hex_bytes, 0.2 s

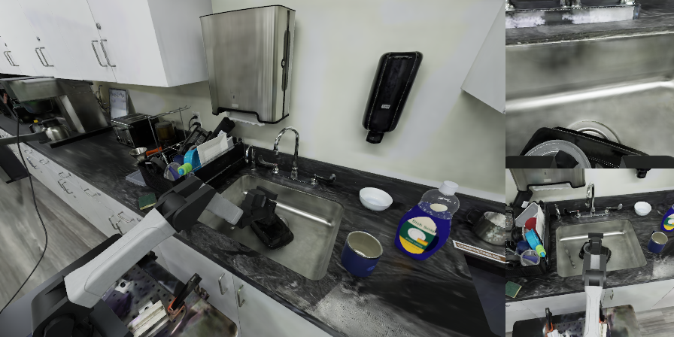R 67 648 627, 61 47 64, 73 -1 -68, 16. Camera 721, -1 52 85, 100 3 0

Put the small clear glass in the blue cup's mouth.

800800800800800800E5C
